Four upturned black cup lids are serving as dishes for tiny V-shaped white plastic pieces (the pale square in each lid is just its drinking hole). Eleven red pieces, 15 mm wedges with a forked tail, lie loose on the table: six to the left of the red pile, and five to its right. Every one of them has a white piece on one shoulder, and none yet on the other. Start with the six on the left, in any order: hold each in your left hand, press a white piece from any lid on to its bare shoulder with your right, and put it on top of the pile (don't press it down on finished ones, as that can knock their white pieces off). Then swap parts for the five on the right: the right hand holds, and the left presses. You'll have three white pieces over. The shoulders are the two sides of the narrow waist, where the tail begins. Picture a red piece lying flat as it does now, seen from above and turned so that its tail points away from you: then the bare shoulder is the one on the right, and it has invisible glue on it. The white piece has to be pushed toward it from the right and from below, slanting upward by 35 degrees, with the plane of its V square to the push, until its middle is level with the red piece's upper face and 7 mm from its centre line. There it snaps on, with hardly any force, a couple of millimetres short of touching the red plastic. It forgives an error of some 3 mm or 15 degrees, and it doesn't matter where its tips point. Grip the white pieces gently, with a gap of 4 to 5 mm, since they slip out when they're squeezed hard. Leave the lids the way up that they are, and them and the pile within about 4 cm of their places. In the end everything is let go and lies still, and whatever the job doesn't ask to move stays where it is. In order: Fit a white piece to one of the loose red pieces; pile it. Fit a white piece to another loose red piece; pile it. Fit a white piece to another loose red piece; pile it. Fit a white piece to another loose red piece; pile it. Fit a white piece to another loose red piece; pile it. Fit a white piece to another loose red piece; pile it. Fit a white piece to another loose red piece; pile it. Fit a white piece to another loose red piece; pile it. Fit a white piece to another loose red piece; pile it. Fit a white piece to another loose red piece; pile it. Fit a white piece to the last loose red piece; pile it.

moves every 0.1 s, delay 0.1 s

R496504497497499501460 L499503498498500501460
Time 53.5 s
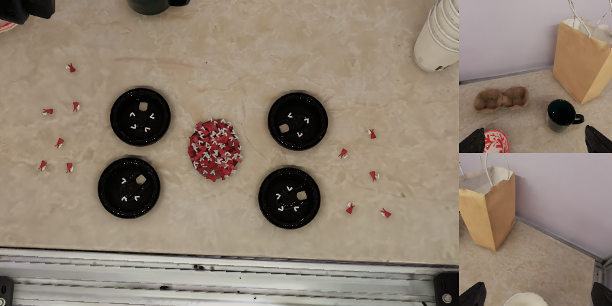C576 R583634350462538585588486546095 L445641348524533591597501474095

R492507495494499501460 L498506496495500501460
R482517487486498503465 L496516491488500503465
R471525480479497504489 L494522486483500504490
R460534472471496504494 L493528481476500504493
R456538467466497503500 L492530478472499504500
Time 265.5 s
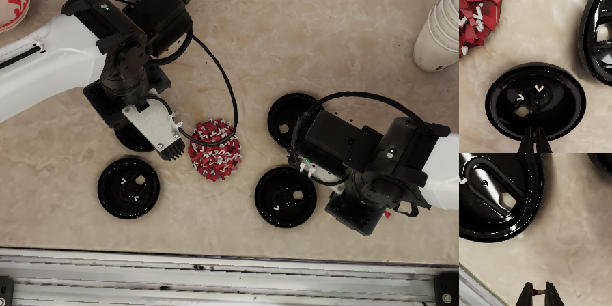C576 R548703285496600500554502584013 L471707317500600497421499438005

R485475512503522515500 L505464498509478484500
R474479520504531523500 L511468500511469476500
R463478527504538530500 L515472502512462469500
R457478530503541536500 L521472507512459463500
R453478532501543539500 L526471512511457459500
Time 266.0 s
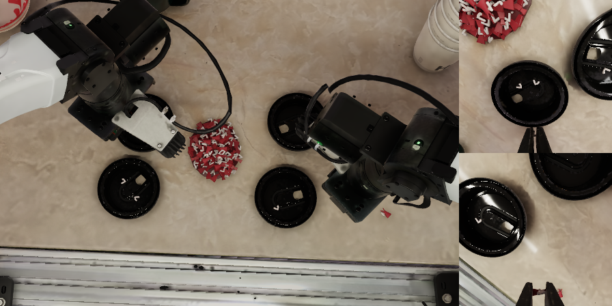C576 R543699291480598506578512562013 L470702313516599507447514417005

R451477533499542541500 L529468515509458456500
R448474535498541544500 L531466517508459453500
R446470537496539546500 L531464517505461451500
R445467538495538548500 L530461518503463449500
R444463539493535549500 L530457520501466447500
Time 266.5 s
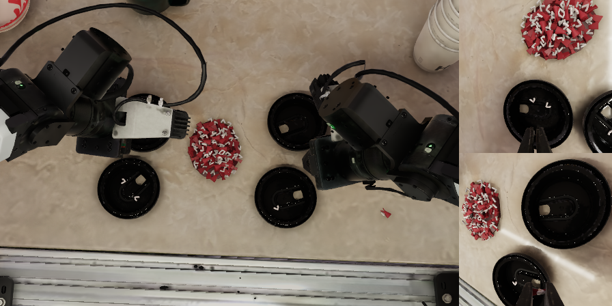C576 R531700300451585520587546518013 L475702312546586524500527404005

R444463539492533550500 L529455520500469446500
R446464539489529550500 L529452520498473445500
R447462538488527551500 L529449519497475444500
R447457539488523553500 L528445518496479443500
R448453539488521554500 L527444517496482442500
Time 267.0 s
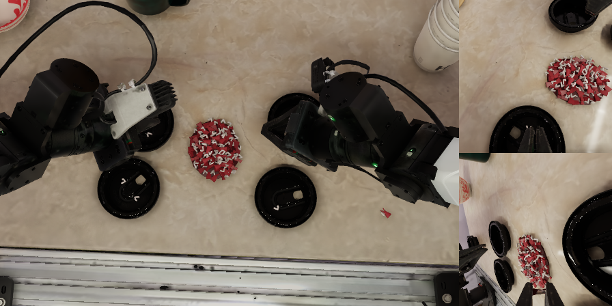C576 R516701311428561533557579478013 L480700313570561537544504410005

R450451537489516552500 L528447517495487446500
R454449534490513549500 L528450517495490449500
R460447528495509542500 L528449518499494458500
R463442526499506536500 L527449517503496465500
R471441520504503528500 L521451514506498474500
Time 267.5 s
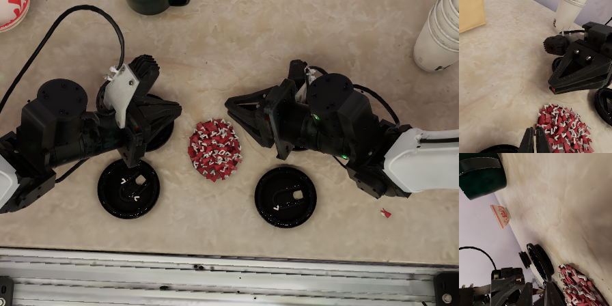C576 R504702321416537540517588455013 L488698318584534543553468422005

R478446514506501521500 L517453512508499480500
R486455508506500515500 L514454509510501484500
R489462506506499512500 L510458507510501487500
R490465505506499510500 L508463506510501490500
R490466505507499510500 L507466505509501491500
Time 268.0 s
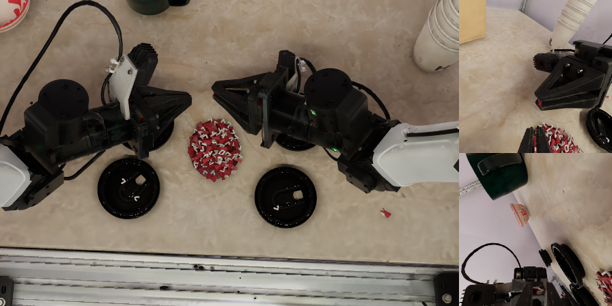C576 R500697323414528542506589455013 L491695319586527544551463423005

R491469504506499509500 L507467505509501491500
R494476503505499506500 L506469504509501492500
R497485501503499504500 L504474503507501493500
R499491500 L502481501505500495500
R500493499 L501486501504500497500
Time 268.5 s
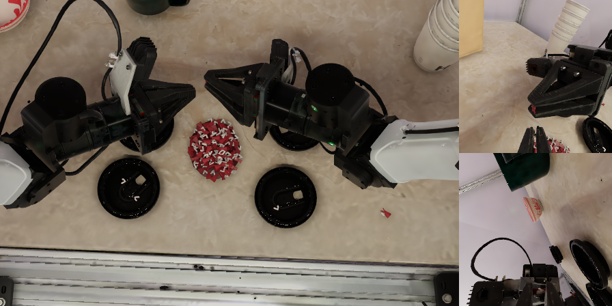C576 R498690324411519542500591459013 L492689321588519545548464420005

R501495500 L500490501503500498500
R501496500 L500496501
R501497500
L499503500
R501503500 L499503500
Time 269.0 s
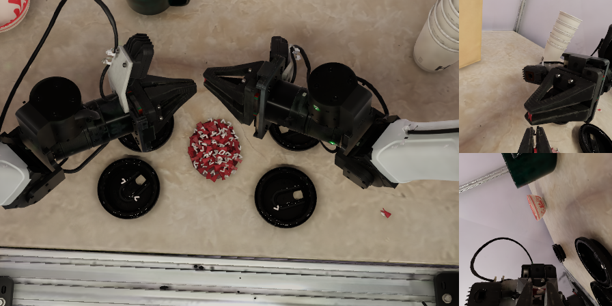C576 R498688324411517542499592460013 L493686321588515545547465419005

R501504500 L499503500
R501503500 L499503500
R501503500 L499503500
R501503500 L499503500
R501503500 L499503500
R501503500 L499503500
R501503500 L499503500
R501503500 L500503500
R501503500 L501502500
R501503500 L502502500
R501503500 L503502500
R501502500 L503502501
R501502500 L504502501
R501502500 L504502501
L504503501
L504504501
L503505502
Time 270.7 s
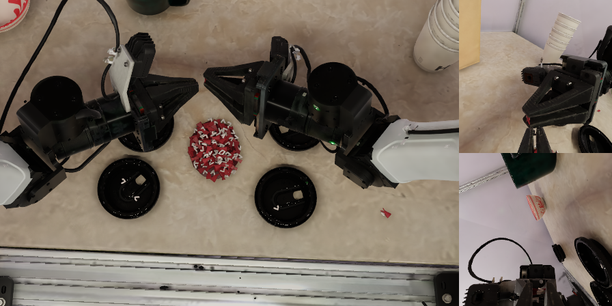C576 R498689325411518542499592460013 L493685321588514545547465419005

L503506502
L502506501
L502507501
L502507501
L502507501
L502507501
L501507500
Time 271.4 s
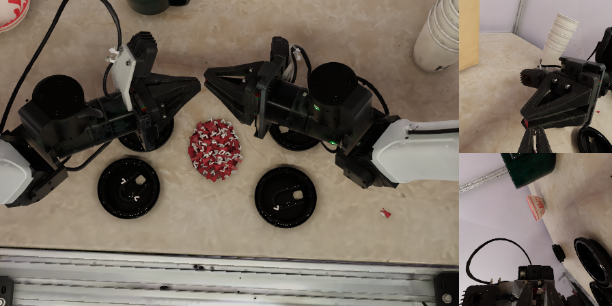C576 R498689324411518542499592460013 L494685321589514544546465419005

L500506500
L499503501
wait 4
L500501501
hold
hold
